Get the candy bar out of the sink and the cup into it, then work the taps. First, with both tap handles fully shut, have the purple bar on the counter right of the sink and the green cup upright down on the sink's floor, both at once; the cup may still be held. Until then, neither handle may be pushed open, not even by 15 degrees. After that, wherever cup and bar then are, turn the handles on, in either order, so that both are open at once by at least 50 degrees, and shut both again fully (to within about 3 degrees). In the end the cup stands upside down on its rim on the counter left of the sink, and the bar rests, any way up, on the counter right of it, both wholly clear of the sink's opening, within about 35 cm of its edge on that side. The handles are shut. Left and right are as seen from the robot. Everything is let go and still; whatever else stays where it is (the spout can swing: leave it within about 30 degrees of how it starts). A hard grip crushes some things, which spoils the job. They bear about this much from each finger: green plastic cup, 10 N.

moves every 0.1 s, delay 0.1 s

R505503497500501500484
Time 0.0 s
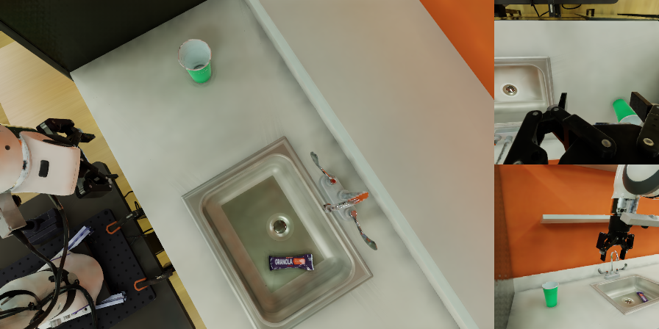C582 R430643275513598516448493585087e347557171

R510505493500502501484
R522511486499503501486
R533515479499504501500
R536516478499504501500
R539518477499504501500
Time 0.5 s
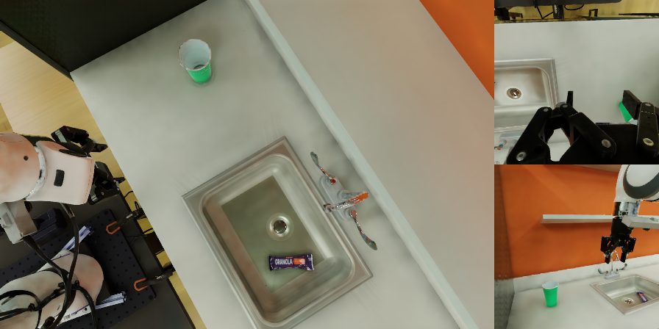C582 R434645271512598515451493587071e348556173

R541518476499504500500
R542519475498504500500
R534515480498503500500
R534515480498503500500
R536515480499503500500
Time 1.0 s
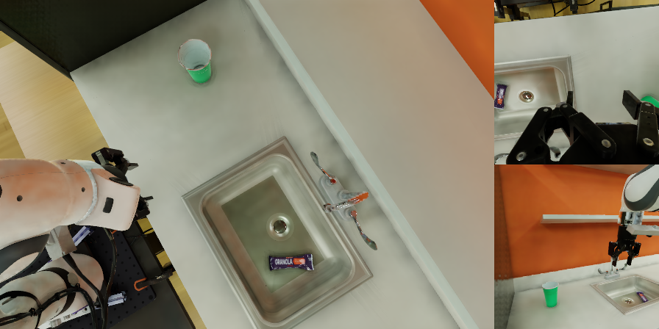C582 R447653262511599512458493590071e353552180

R541517477499504500500
R534513481499503501500
R536514480498503501500
R538514480498503501500
R543515478498504501500
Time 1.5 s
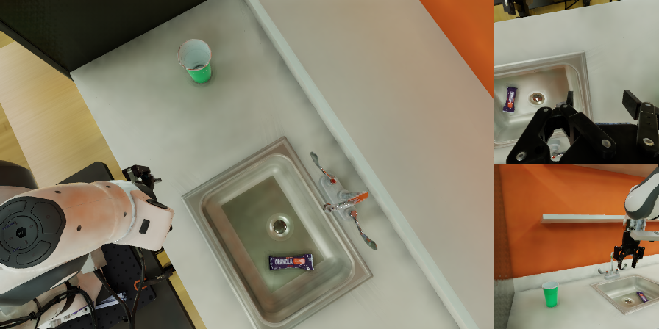C582 R457658255510599511463493593071e358549185

R537512482498503500500
R538513481498503501500
R540514480498503501500
R544516477498504501500
R538513481498503500500
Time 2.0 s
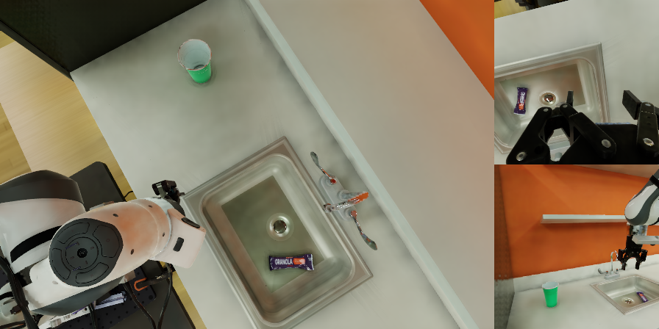C582 R468664247508599509469494595071e368545191

R539515480498503501500
R541515479498503501500
R545517476498503501500
R538514479498502500500
R539515479498503500500
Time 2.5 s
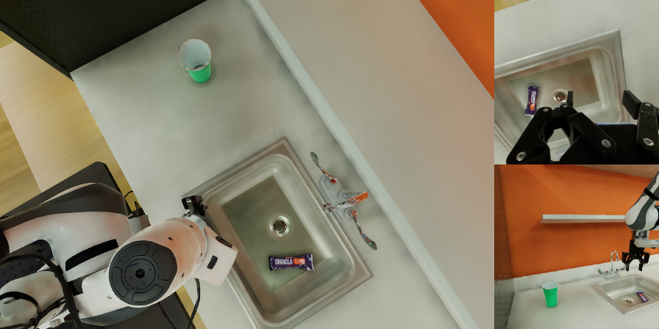C582 R479669239507599508474494596071e380544196

R540516478498503501500
R544517475497504501500
R538514479498503500500
R540515478498503500500
R541516478498503501500
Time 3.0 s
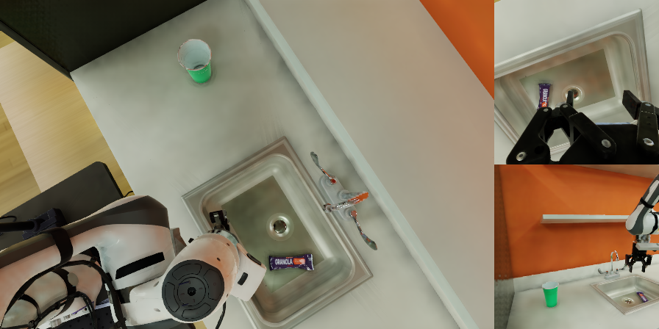C582 R491675232505600506480495598071e393544200

R544517475498503501500
R538514480498503501500
R539516479498503501500
R541517479499503501500
R544518476499504501500
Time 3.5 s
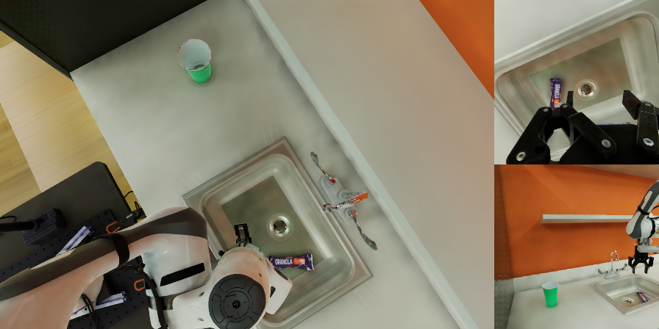C582 R502681224503600503485498599071e405547204

R537515480499503501500
R538517481500504501500
R539518481500504501500
R543519479500504501500
R536516482500503501500
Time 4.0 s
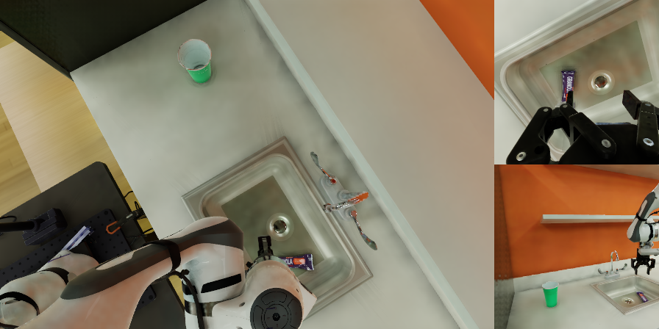C582 R513687216502600501491499600071e417552206

R535520482500503501500
R535524483500503502500
R538528482500504502500
R532523486500503502500
R529529489
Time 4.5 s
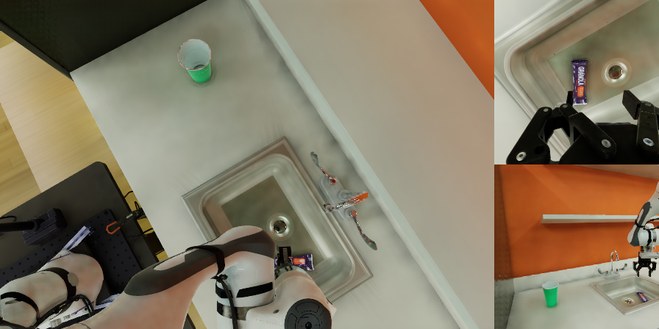C582 R524695209501600499496501600071e429558207

R526535492
R525539493501501501500
R523533495
R521532497
R519528500
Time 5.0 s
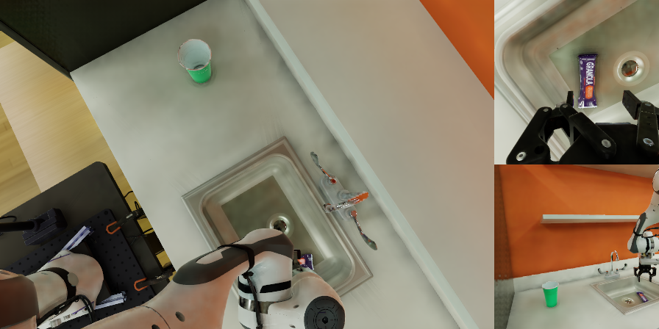C582 R530708206498600498498502600071e440567209

R517525502
R515522502
R514518502
R513515501
R511509501
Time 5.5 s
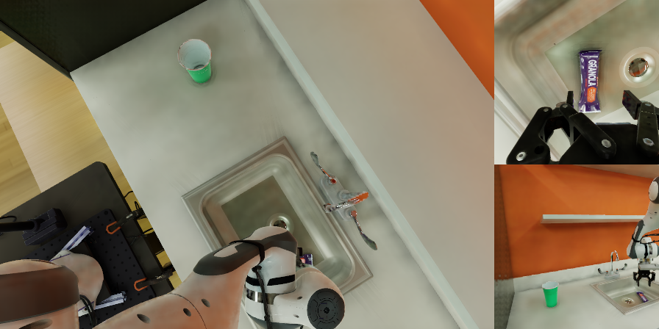C582 R533718206498600498498502600071e446574209

R511507501
R510507501
R510508501
R510509501
R510508501
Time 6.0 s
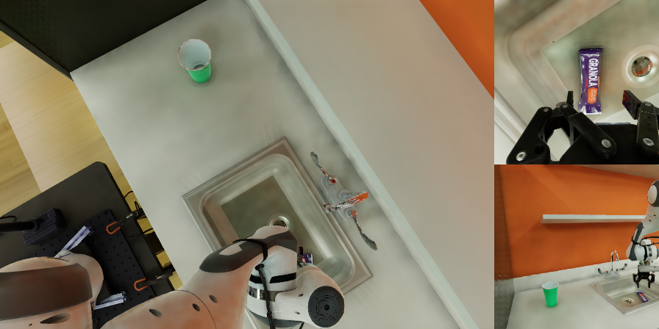C582 R534721206498600498498502600071e447576209

R509505501
R509503501
R508501501
R508500501
R507499501
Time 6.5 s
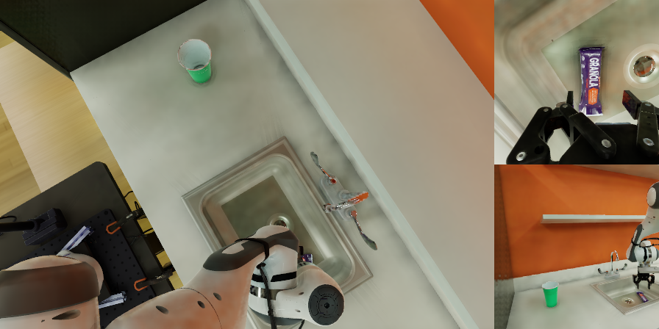C582 R534722206498600498498502600071e448578209

R507499501
R506500500
R504500500
R502501500
hold
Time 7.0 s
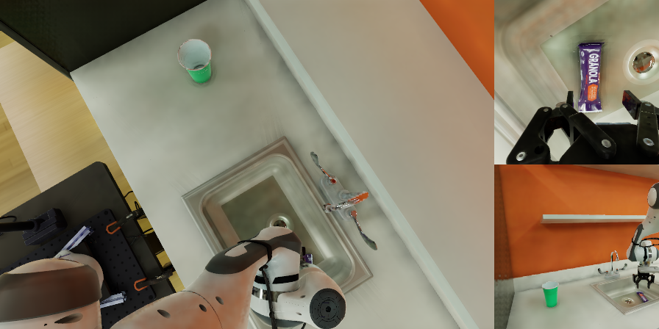C582 R536722206500600500498500600071e449578209

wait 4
R499504499
R499508499
R499520498
R499531497
R500537497
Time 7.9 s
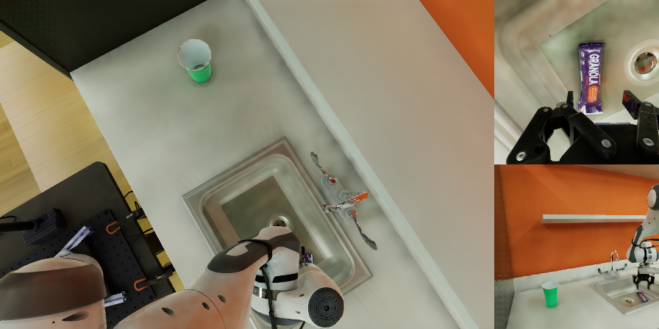C582 R536725206500600500498500600071e450580209

R501539496
R502534497
R503528499
R504521500
R504516501
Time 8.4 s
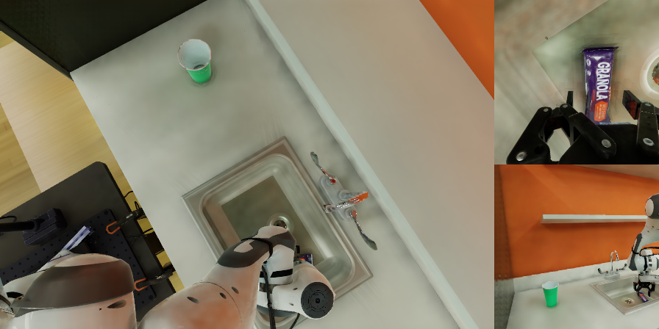C582 R535737205499600500498500600071e455588208

R503509501
R503504500
R502501500500500500460
R502500500500500500460
R501500500500500500460
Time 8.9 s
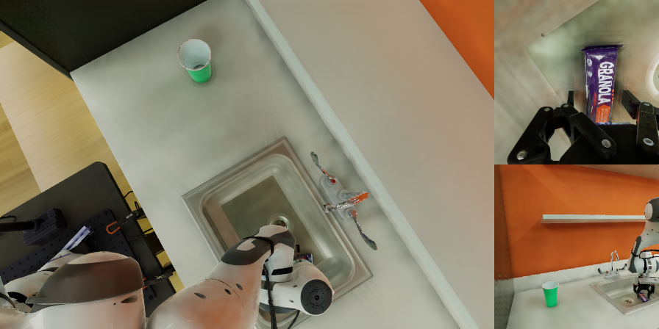C582 R536741205500600500498500600064e456591209

R500500500500500500460
R499500500500500500460
R499500500500500500460
R499500500500500500465
R499500500500500500465
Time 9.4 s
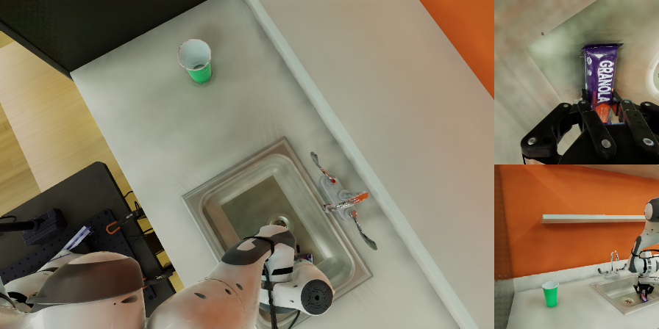C582 R536741205500600500498500600034e456590208

R499500500500500500465
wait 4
R498494499
R497488499
R495471498
R492453496
R488433495
R482420493
R479413489
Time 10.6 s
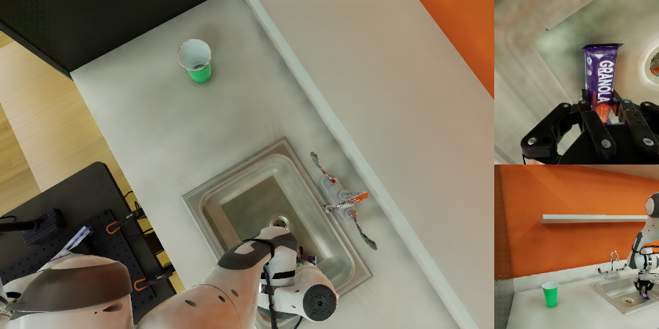C582 R538731204502600500499500600034e453585208

R478434490499499503490
R478436487498499503490
R487447473498499503490
R498452458497499503490
R506465450497499503490
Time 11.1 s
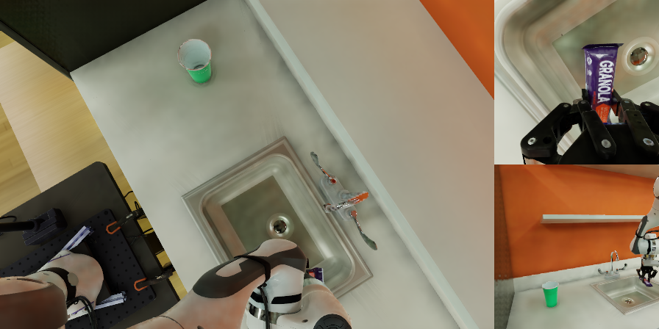C582 R536708200502600502499498600034e443570205

R513478448498499503490
R517488451498498502490
R513495466498498502490
R516499468498499503490
R519500468498499503490
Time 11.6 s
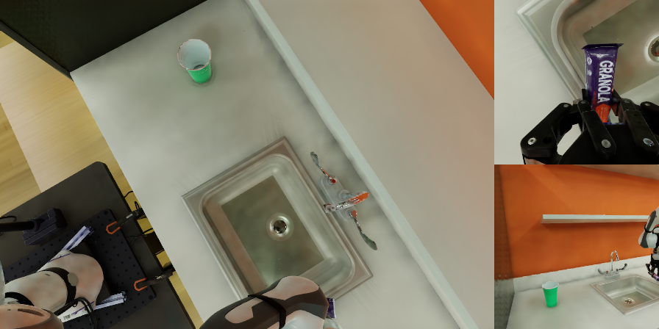C582 R541701183502600502499498600034e442569199

R524500462498499503490
R519499469498499502490
R520499466498499502490
R521499465498499503490
R524498460499499503490
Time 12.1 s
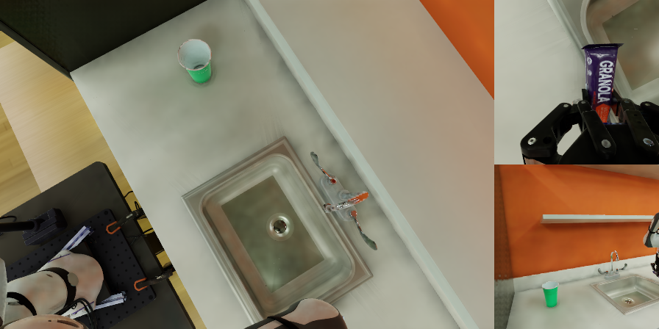C582 R548701170502600501498499600034e447575194

R520498469
R520503467
R520506470
R520507472
R516512479
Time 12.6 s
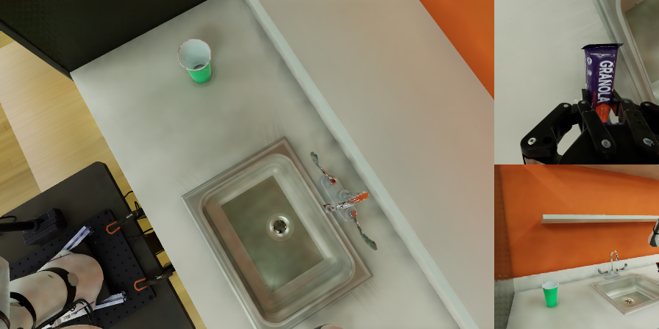C582 R553702159501600501498499600034e451581190

R512515487
R508516494
R507514498
R506510499
R505504499
